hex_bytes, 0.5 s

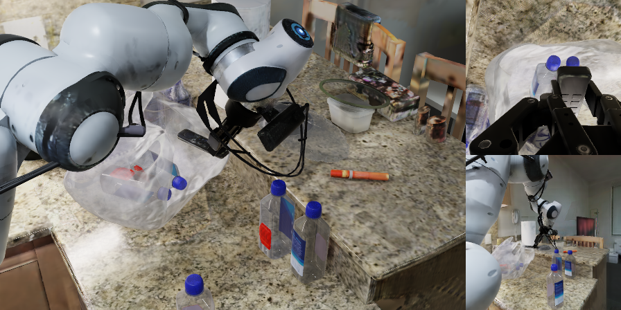R -31 679 1038, -41 86 29, -57 0 -82, 32. Camera 886, 0 56 83, 100 0 0

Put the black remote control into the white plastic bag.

7D980181B7F37F37EEFF8
